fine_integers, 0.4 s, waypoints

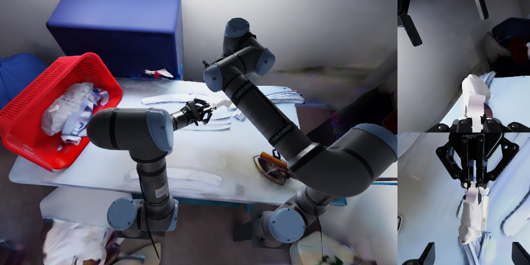R 520 -60 329, 0 -1 -100, 82 57 -1, 87. L 499 -17 236, 57 -80 -17, -80 -50 -34, 11. Camera -90 32 1072, 47 1 -88, 6 -100 2
51989,-5966,32904,14536,27840,-99,8673,49873,-1698,23638,17100,-12995,17281,1069

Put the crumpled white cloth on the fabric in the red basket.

52109,-5973,32969,14499,27850,-80,8749,56831,8415,22173,20297,-11789,18808,2
